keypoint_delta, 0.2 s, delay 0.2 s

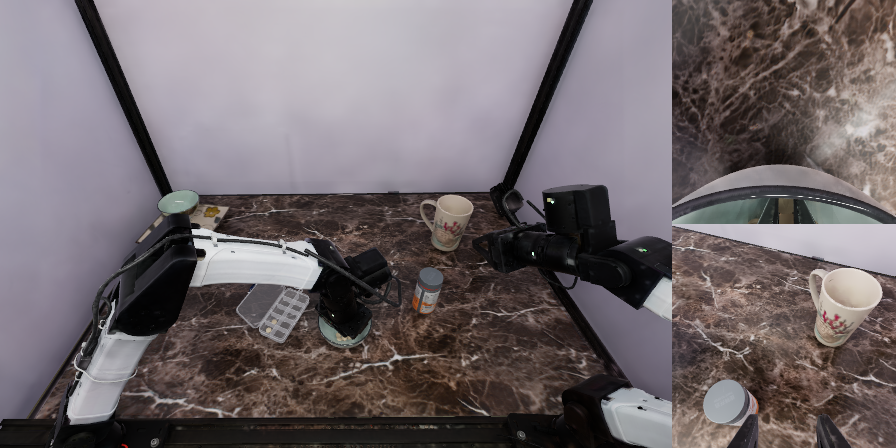R 288 437 455, -31 57 76, 93 1 37, 37. L 22 631 390, 15 97 17, 75 1 -66, 10. Camera 655, -1 65 76, 100 1 0

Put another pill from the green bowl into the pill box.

R500500500504500502496500498 L500465501497500503505500497
